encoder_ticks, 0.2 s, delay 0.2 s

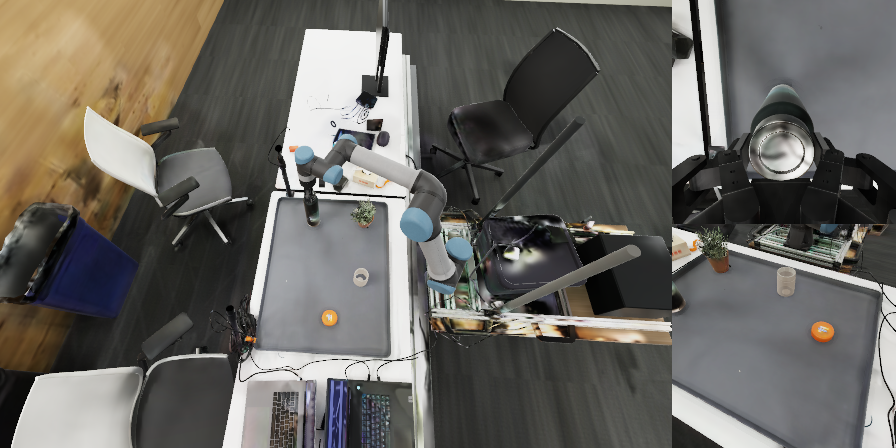R joints -207 -60 61 -91 -90 152, 688 -197 275, -1 1 -100, -1 100 1, 53. Camera 519 569 1502, 3 -45 -89, -100 -7 0
-305,1364,2745,1017,1025,3782,53

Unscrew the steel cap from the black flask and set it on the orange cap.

-289,1352,2762,1007,1022,3804,13
